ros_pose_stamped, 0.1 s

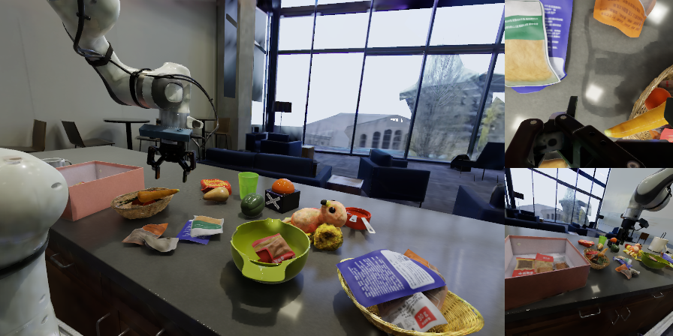R 456 95 150, -3 7 -100, -38 92 8, 85. Camera -127 -444 382, 89 39 -23, 41 -91 4
pose: {position: {x: 0.4557, y: 0.0950, z: 0.1503}, orientation: {x: 0.193, y: -0.980, z: -0.039, w: 0.010}}
gripper: {position: 0.0846}

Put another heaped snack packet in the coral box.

pose: {position: {x: 0.4613, y: 0.0569, z: 0.1555}, orientation: {x: 0.219, y: -0.975, z: -0.031, w: 0.000}}
gripper: {position: 0.0837}
